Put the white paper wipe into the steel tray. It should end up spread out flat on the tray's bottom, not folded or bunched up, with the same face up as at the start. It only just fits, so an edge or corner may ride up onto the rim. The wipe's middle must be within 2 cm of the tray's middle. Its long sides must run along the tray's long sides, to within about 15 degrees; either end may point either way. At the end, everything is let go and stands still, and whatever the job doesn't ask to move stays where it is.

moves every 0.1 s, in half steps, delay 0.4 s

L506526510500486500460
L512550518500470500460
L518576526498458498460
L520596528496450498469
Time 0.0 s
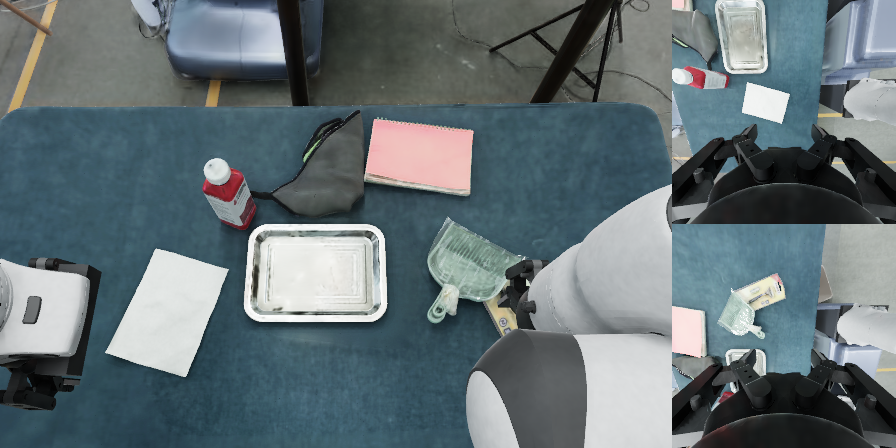C567 R554642273498600496502496400085e557555157 L430638272498600503499503400085e432556152

L520606530494448496483
L518606532494446496495
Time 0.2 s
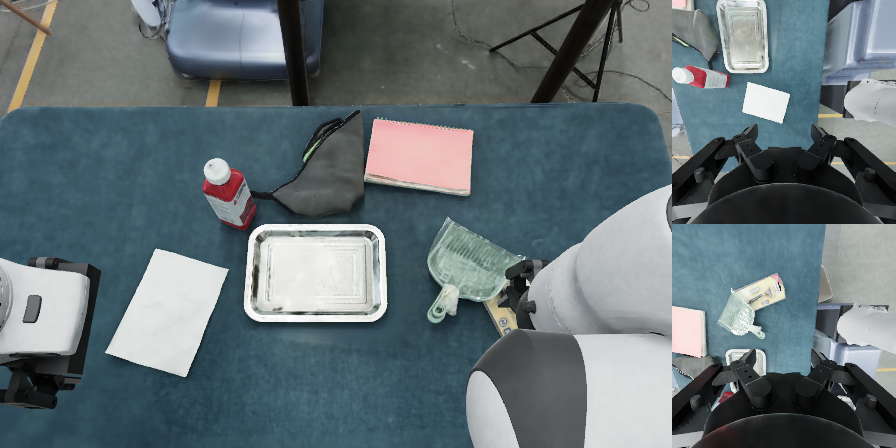C567 R554642273498600496502496400085e557555157 L430638273498600504502504400076e432556153

L518604532496446496500
L520600532496446496500
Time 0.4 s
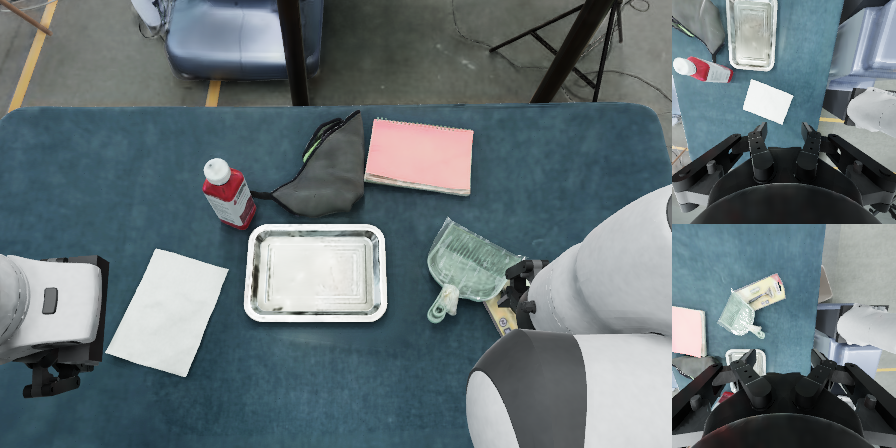C567 R554642273498600496502496400085e557555157 L431642275498600505512505401049e433555155

L520600530496448494500
L520600530496448494500
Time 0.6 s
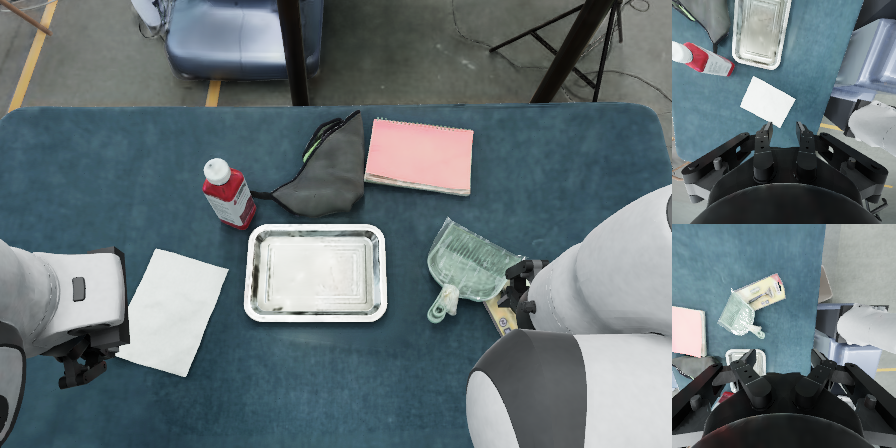C567 R554642273498600496502496400085e557555157 L433649277497600504525505403038e434553160

L520600530496446494500
L520600530496446494500
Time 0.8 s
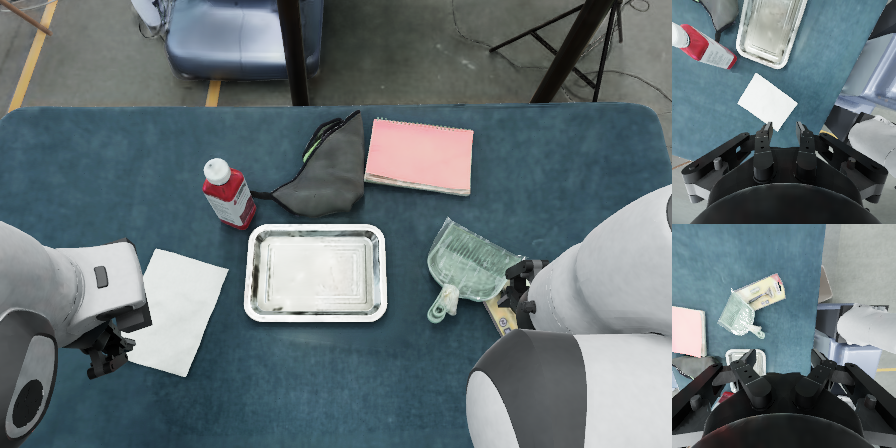C567 R554642273498600496502496400085e557555157 L434655280497600504537505407038e435551166

L522602530496446494500
L522600530496446494500
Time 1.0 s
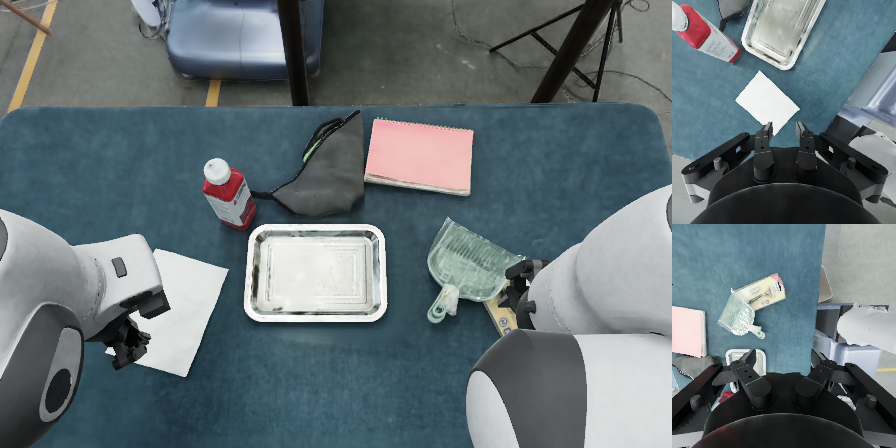C567 R554642273498600496502496400085e557555157 L436661282497600504549504413038e436549172

L522600530496446494500
L520600532494448494500
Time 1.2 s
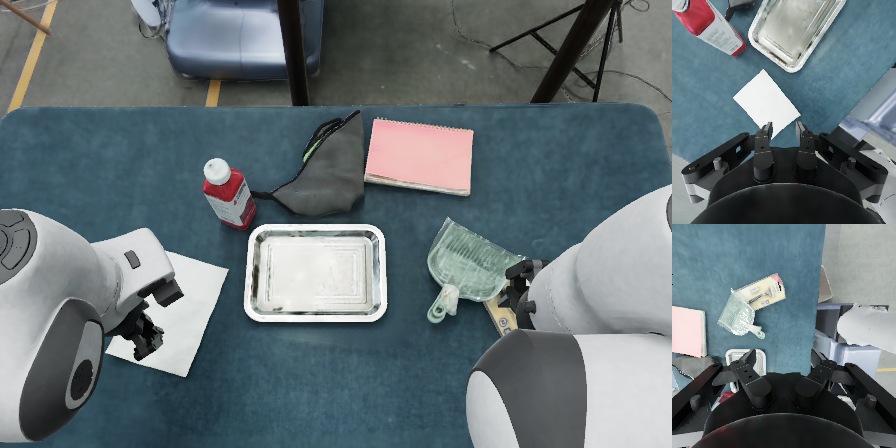C567 R554642273498600496502496400085e557555157 L437668284498600503560504420038e436548179

L514574526494462496500
L510570526496466498500
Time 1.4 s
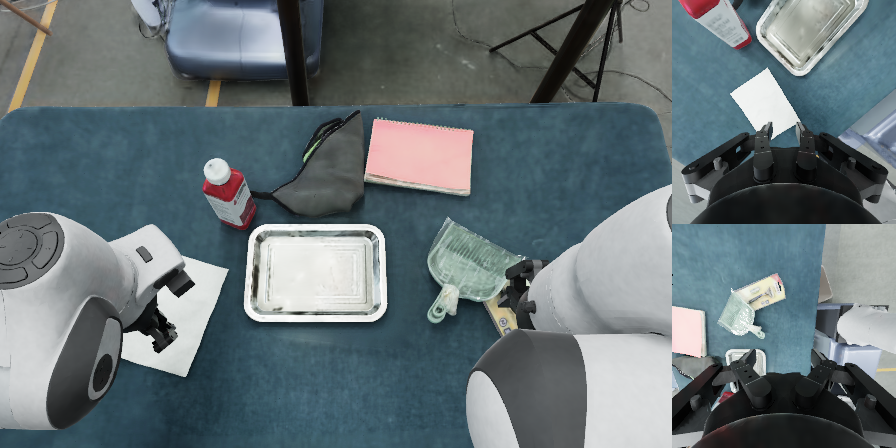C567 R554642273498600496502496400085e557555157 L438674286498600503570504428038e436547186

L506564526496468500500
L506560524498470500500
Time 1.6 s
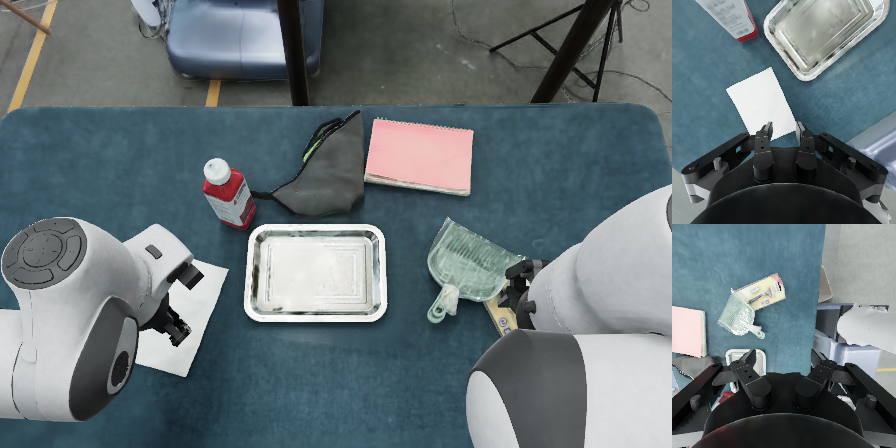C567 R554642273498600496502496400085e557555157 L440681288499600503579503439038e436547193

L504548518498478500500
L504546516498482500500
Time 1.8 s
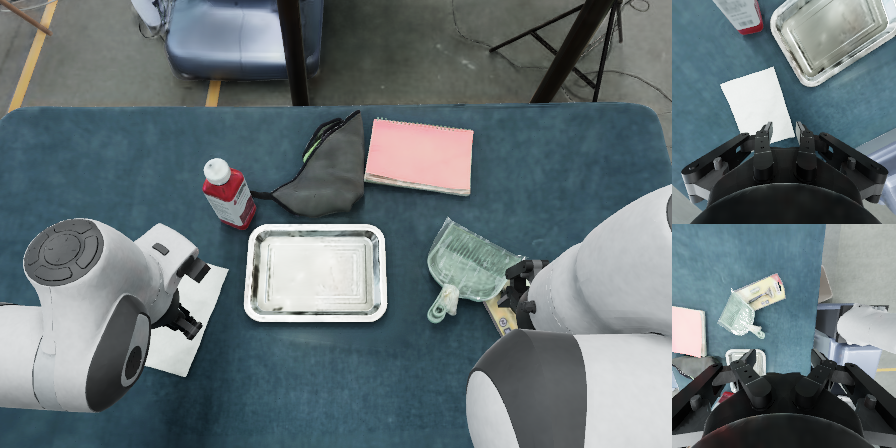C567 R554642273498600496502496400085e557555157 L442686289500600502585501447038e435548200

L502542512498484500500
L502538512498484500500
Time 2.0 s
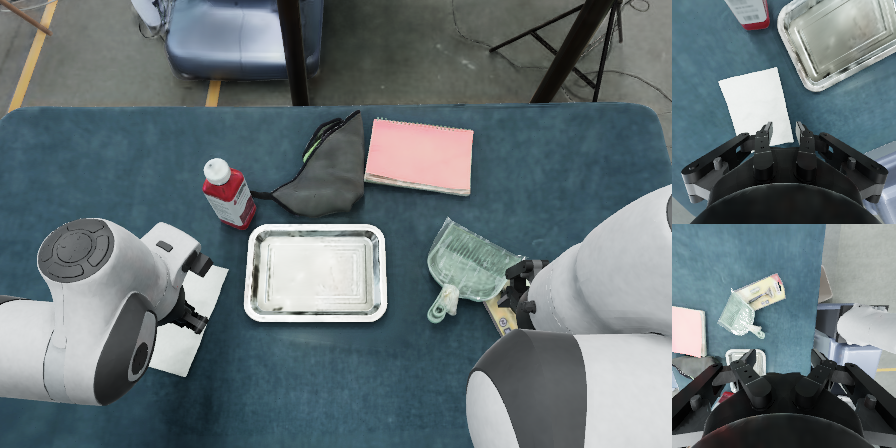C567 R554642273498600496502496400085e557555157 L442690291500600502589501454038e434549205

L502536510498486500500
L500536510498486500500
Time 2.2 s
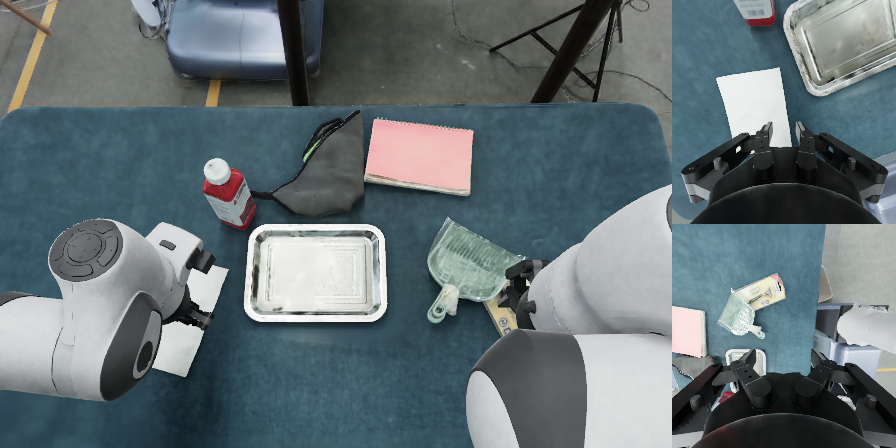C567 R554642273498600496502496400085e557555157 L443693291500600502591501459038e433549209

L500534510498488500500
L498534510498488500500
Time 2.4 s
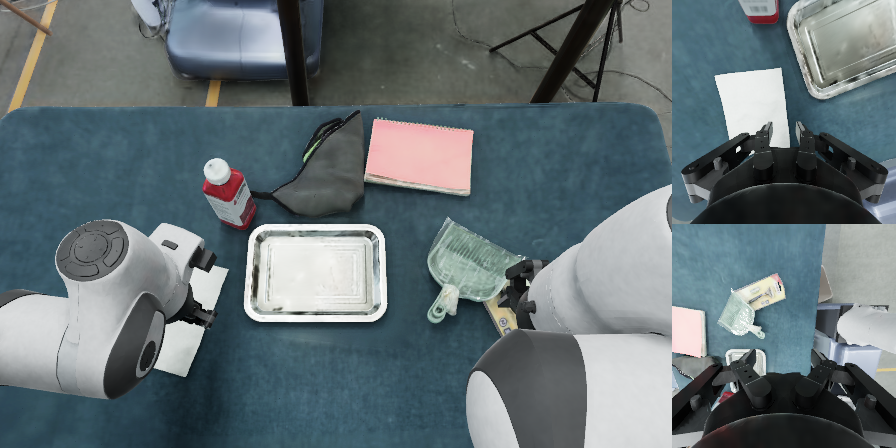C567 R554642273498600496502496400085e557555157 L443695292500600502593501463038e433550211

L498532510498488500500
L496528510498492500500
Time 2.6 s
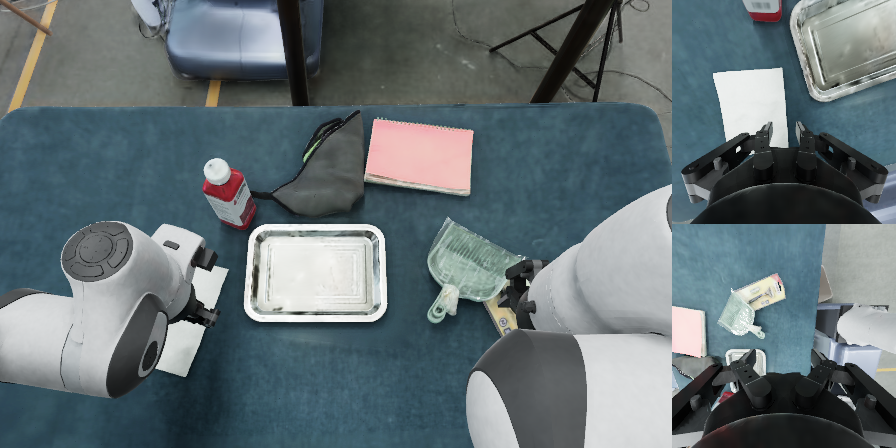C567 R554642273498600496502496400085e557555157 L443696292500600501594500466038e432551213

L494522508
L494518508
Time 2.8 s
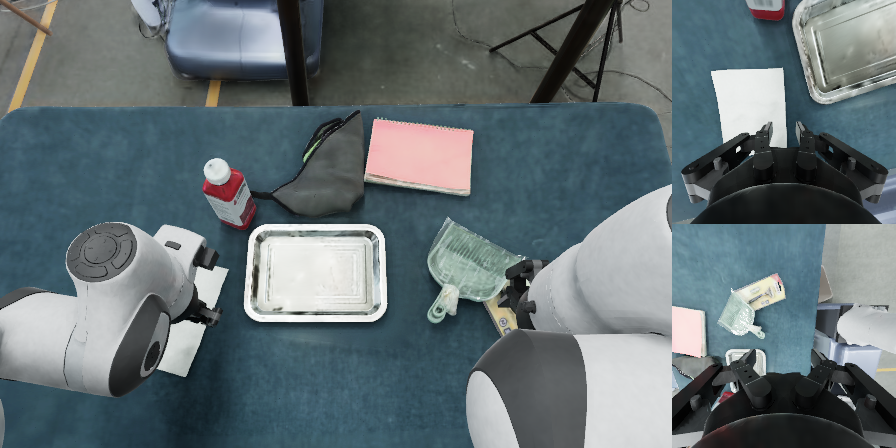C567 R554642273498600496502496400085e557555157 L444698293500600501595500469038e432551215

L494516506
L494514506
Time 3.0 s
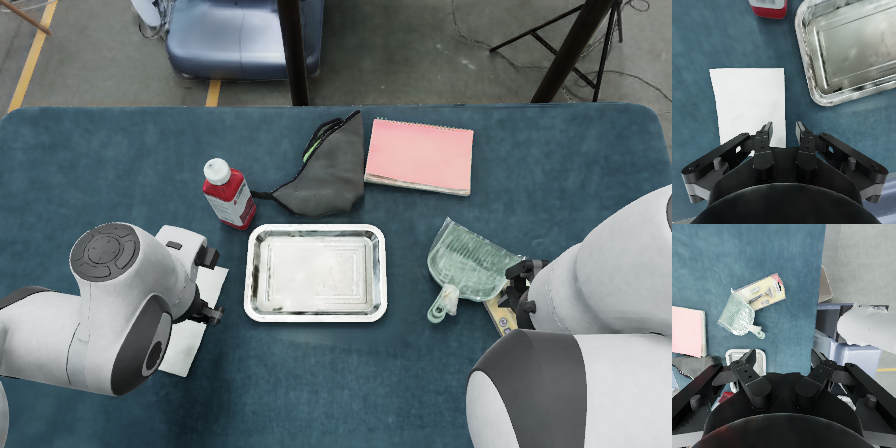C567 R554642273498600496502496400085e557555157 L444699293500600501596500472038e432552216

L494514504
L496514504
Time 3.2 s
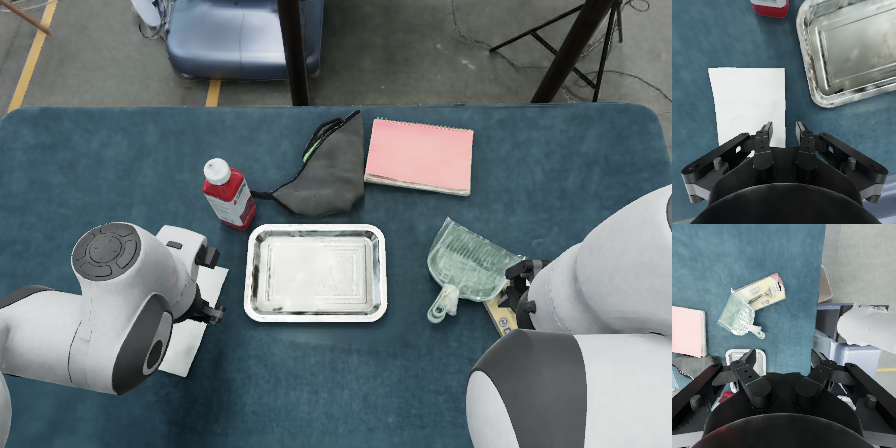C567 R554642273498600496502496400085e557555157 L444700293501600501596500472038e432552217

L498510504
L500506502
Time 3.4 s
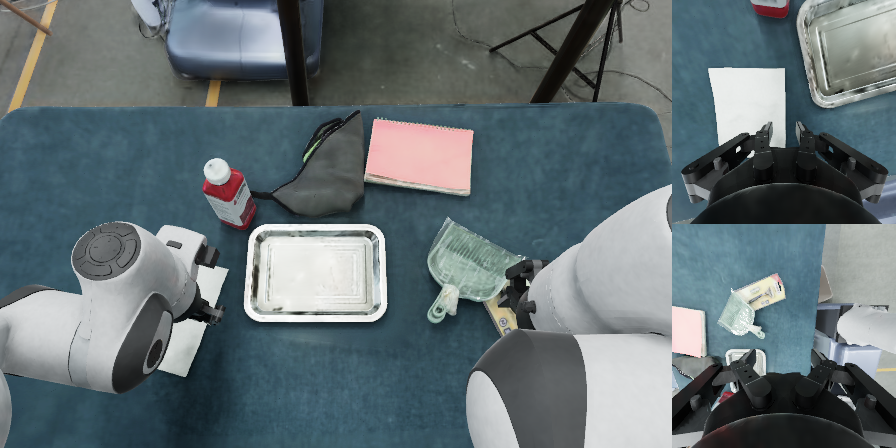C567 R554642273498600496502496400085e557555157 L444700293500600501596500472038e431552217

L500502502
hold
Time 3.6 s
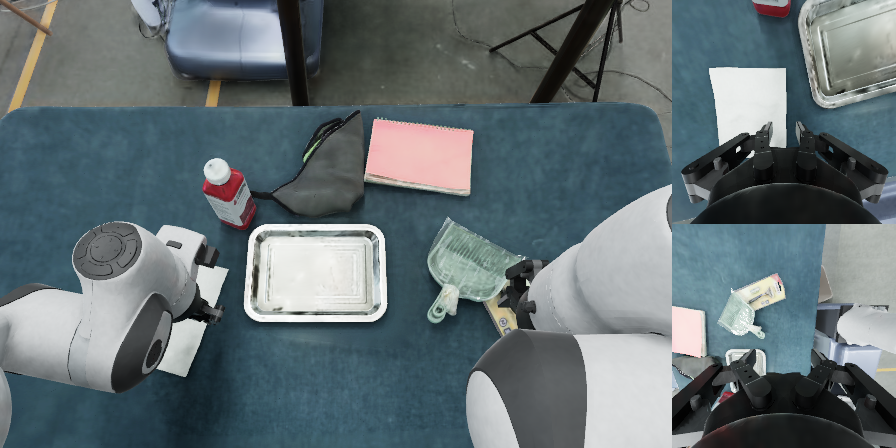C567 R554642273498600496502496400085e557555157 L444700293500600501596500473038e431552218

L498496500
L498496498
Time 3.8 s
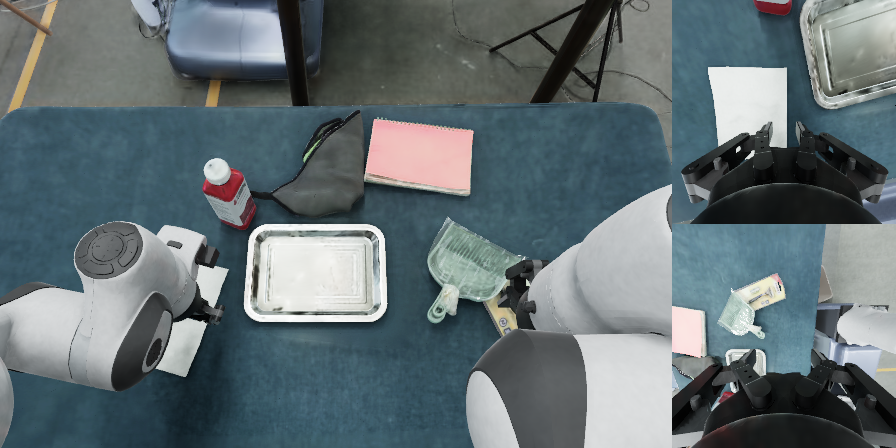C567 R554642273498600496502496400085e557555157 L443702294500600500596500473038e431553219

L498496498
L498496498
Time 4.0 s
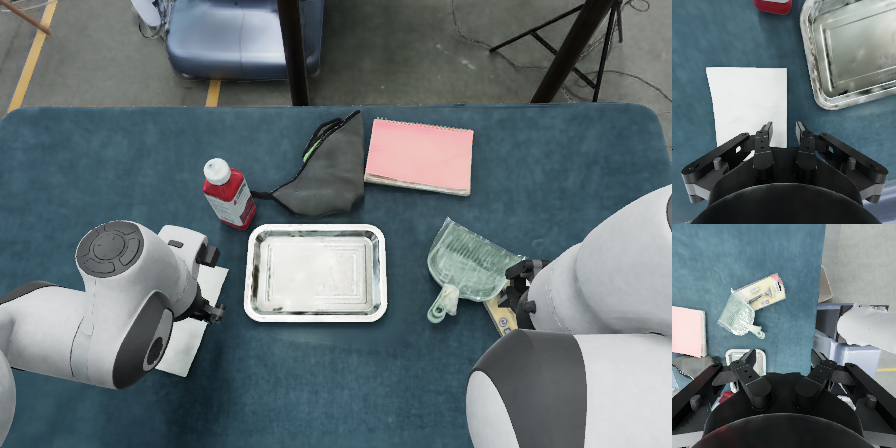C567 R554642273498600496502496400085e557555157 L444702294500600500596500473038e431553220

L498496498
L498496498
L498496498
L500496498
L498514500
L496528500
L496540502
L498548500
L502544498
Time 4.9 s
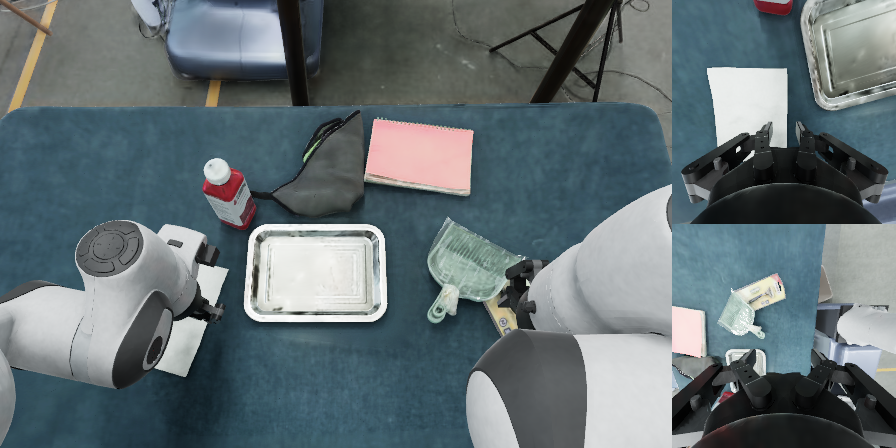C567 R554642273498600496502496400085e557555157 L443702294500600500596500473038e431553220

L506542498
L510536502
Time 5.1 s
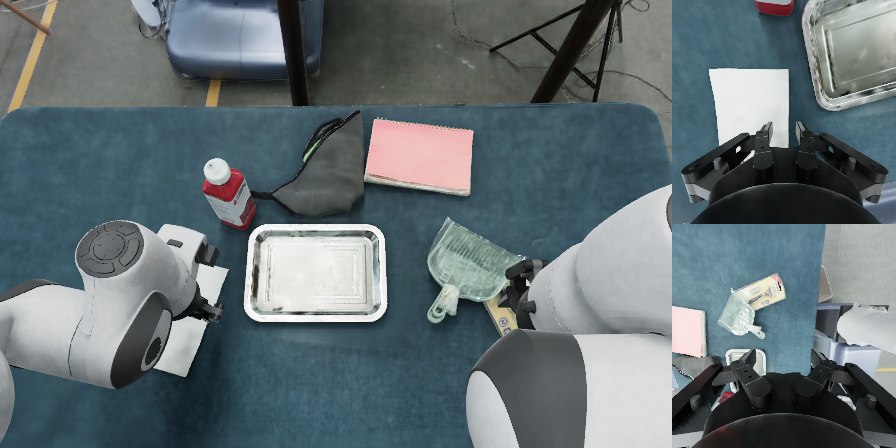C567 R554642273498600496502496400085e557555157 L443702295499600501596501473038e430553221

L510532504
L510532504
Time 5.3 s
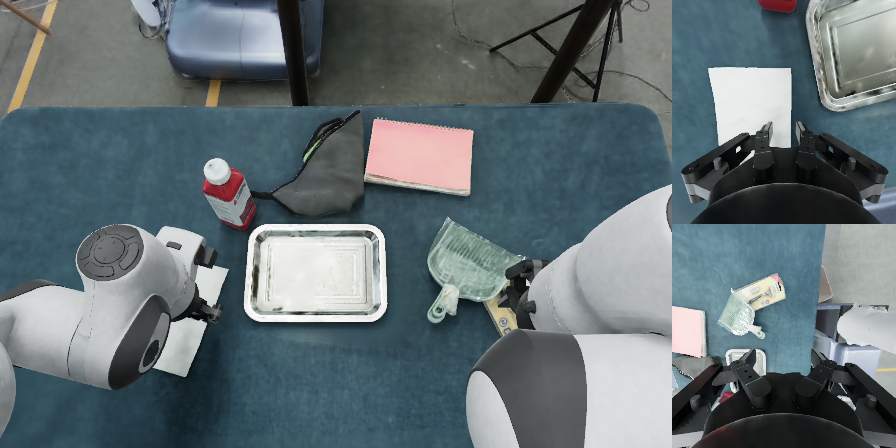C567 R554642273498600496502496400085e557555157 L442705295499600501596501473038e430554223

L510526506
L510526506
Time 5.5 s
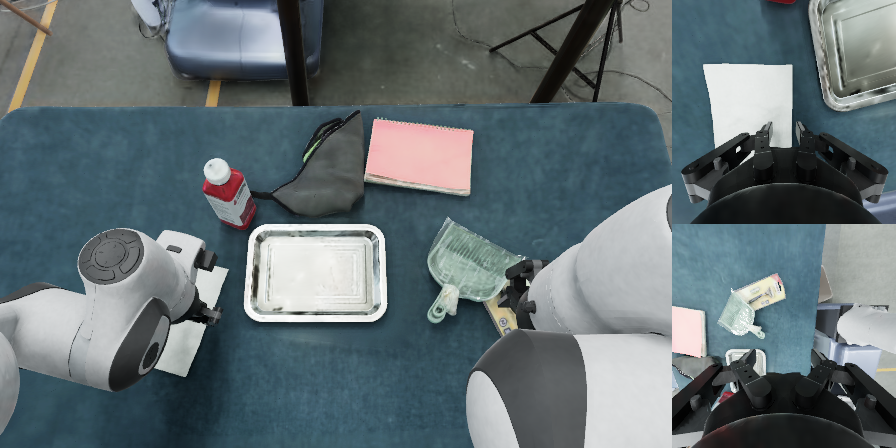C567 R554642273498600496502496400085e557555157 L441707294500600501596501473038e429555225

L510526506
L508524506
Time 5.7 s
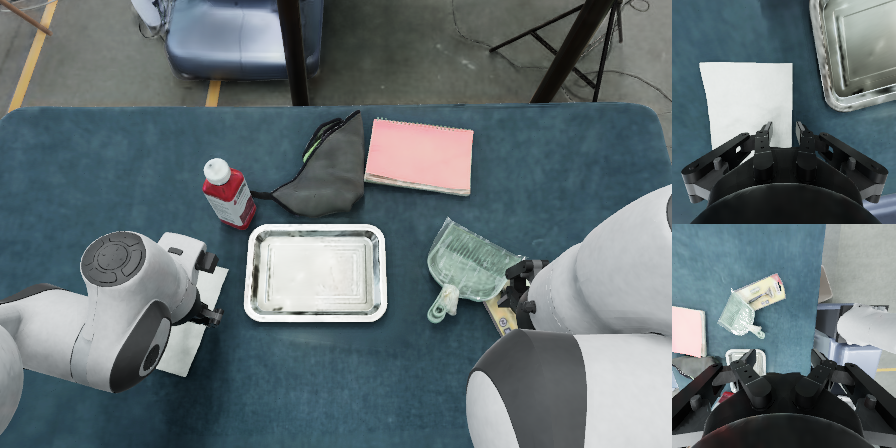C567 R554642273498600496502496400085e557555157 L441709294500600501596501473038e429556226

L508520506
L508516506
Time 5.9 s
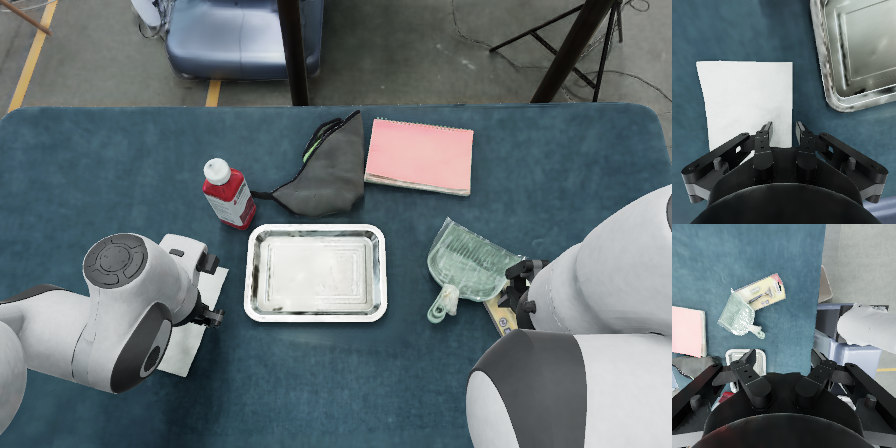C567 R554642273498600496502496400085e557555157 L441710294500600501596500473038e429556227

L508514506
L508512506
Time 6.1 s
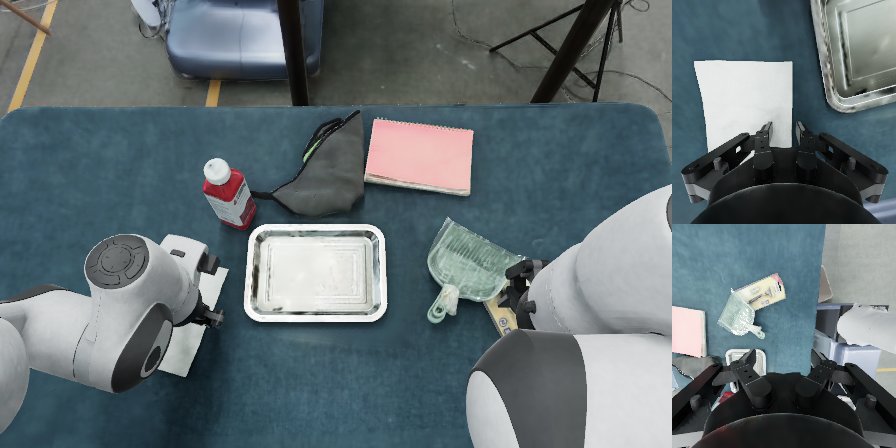C567 R554642273498600496502496400085e557555157 L441711294500600501596500473038e429557228

L508512506
L508512506
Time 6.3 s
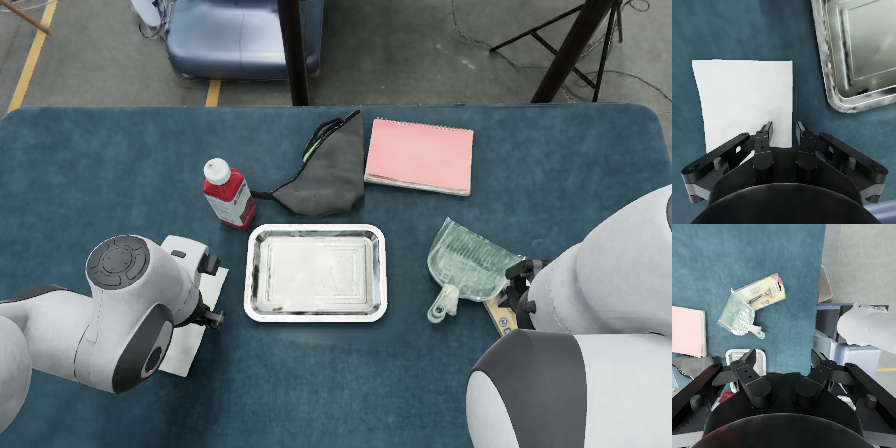C567 R554642273498600496502496400085e557555157 L441711294500600501596500473038e429557229

L506510504
L504506502
hold
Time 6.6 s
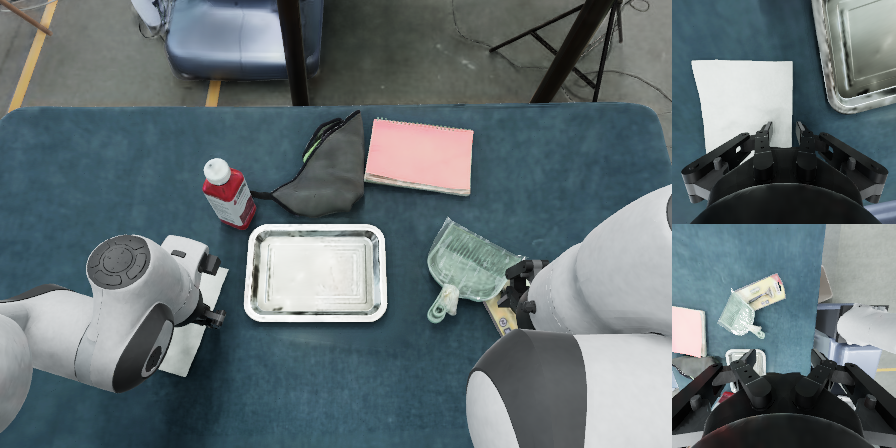C567 R554642273498600496502496400085e557555157 L442711294500600501596500473038e429557229

hold
hold
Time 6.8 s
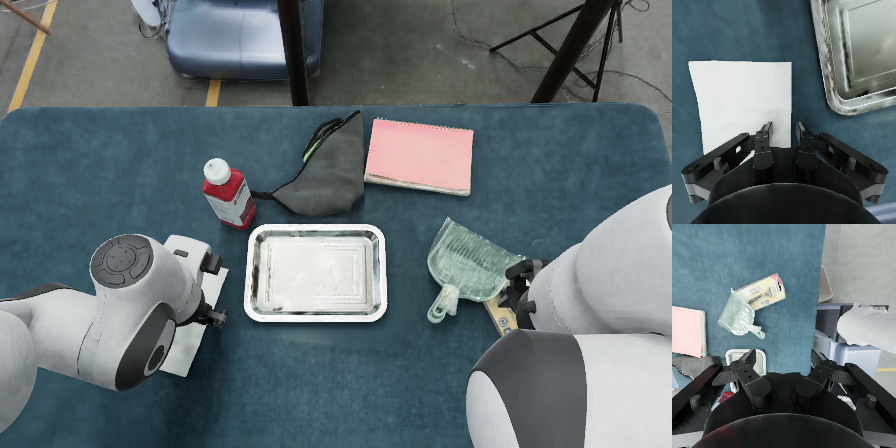C567 R554642273498600496502496400085e557555157 L442712294500600501596500473038e429558230

hold
L498498500500500500462
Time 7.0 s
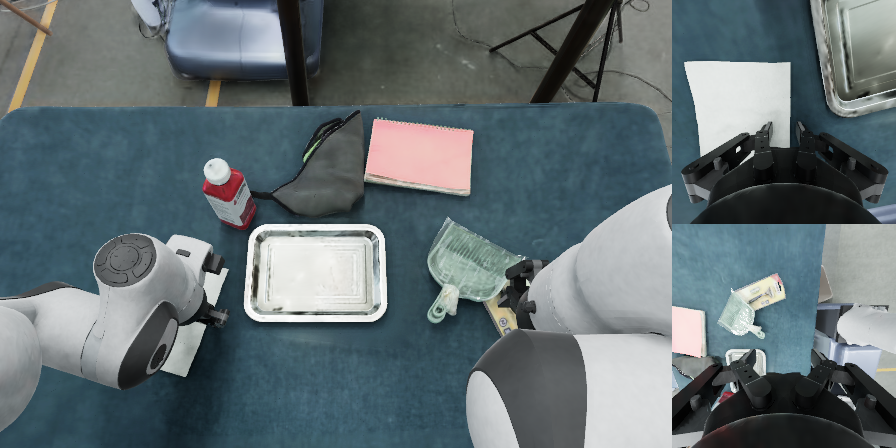C567 R554642273498600496502496400085e557555157 L443713294500600500596500473038e429558231

L498498500500500500462
L500498500500500500464
L504502492498500500478
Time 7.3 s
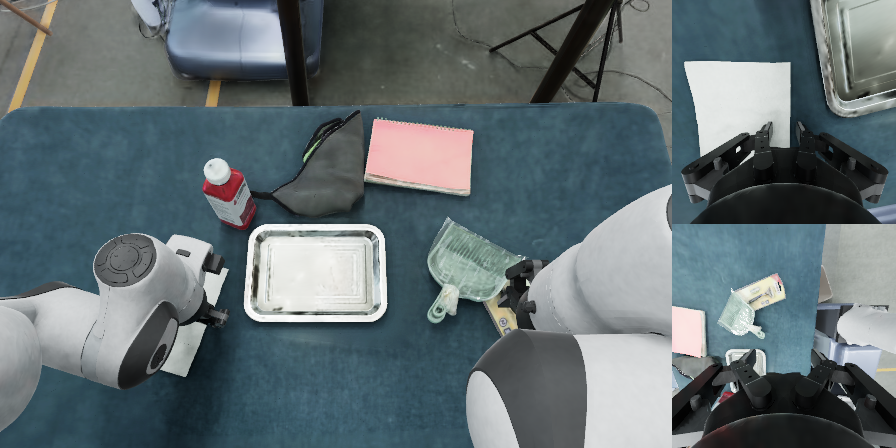C567 R554642273498600496502496400085e557555157 L443713294500600500596500473038e429558231

L500504490498500500491
L500504490498500500491
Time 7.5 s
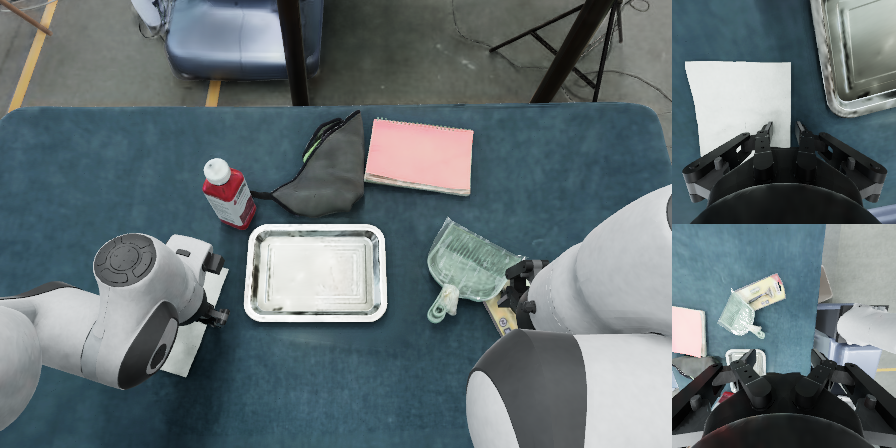C567 R554642273498600496502496400085e557555157 L442713295500600501596500473029e429558231

L500502490498500500491
L500502490
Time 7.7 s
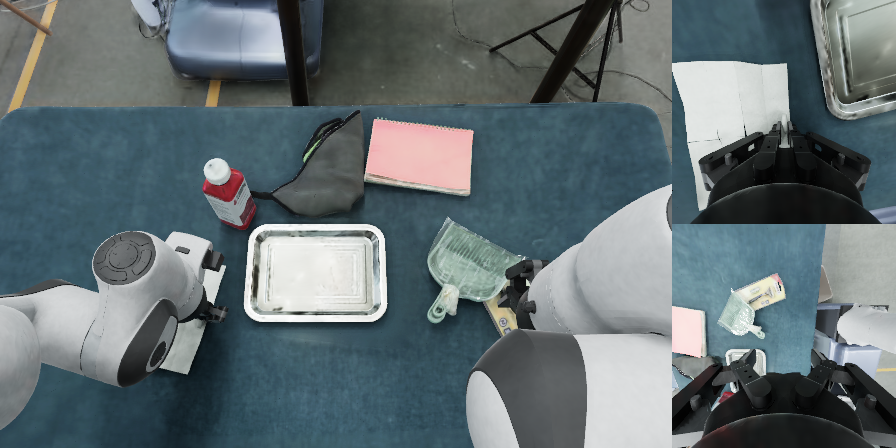C567 R554642273498600496502496400085e557555157 L443712296500600501596500473009e429558231

L500502490
L500502492
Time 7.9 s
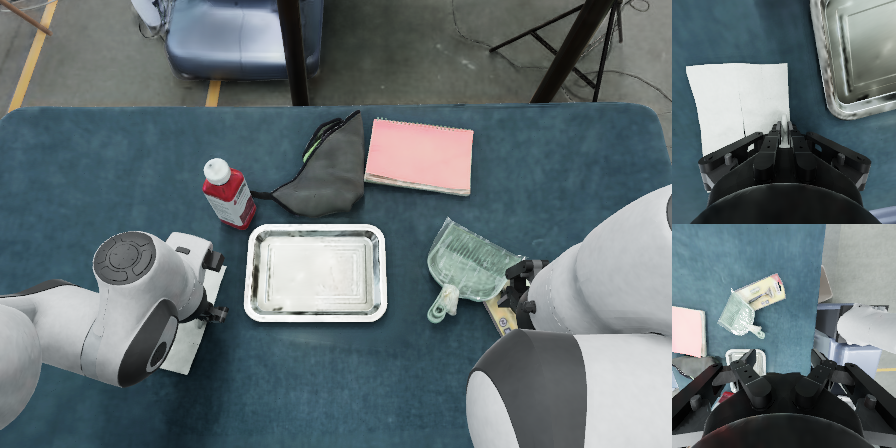C567 R554642273498600496502496400085e557555157 L443712296500600501596500473009e429558231

L500502492
L502460500
L506416508
L508382516498510500491
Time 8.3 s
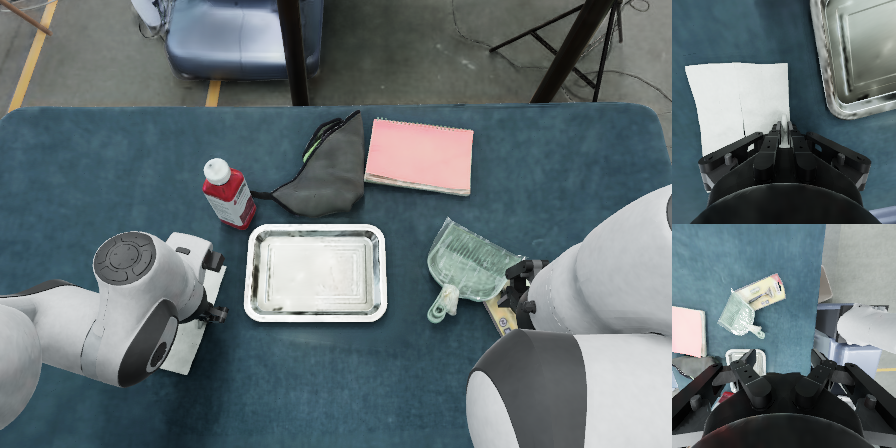C567 R554642273498600496502496400085e557555157 L443713296500600501596500473009e429558231

L508352530502522500491
L510342540506536500491
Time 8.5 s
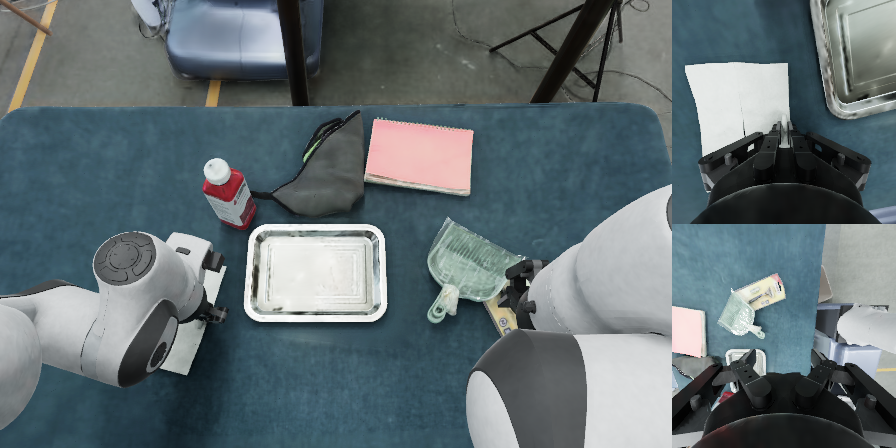C567 R554642273498600496502496400085e557555157 L443713295500600501596500473009e429558231

L514346540506544498491
L528362542506550498491
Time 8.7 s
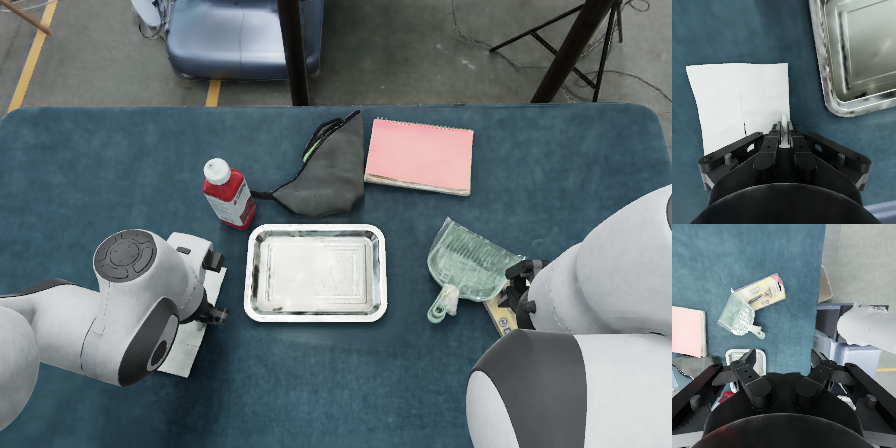C567 R554642273498600496502496400085e557555157 L443711295500600499596500473009e429557229

L540376546504552496491
L558396553504552496491
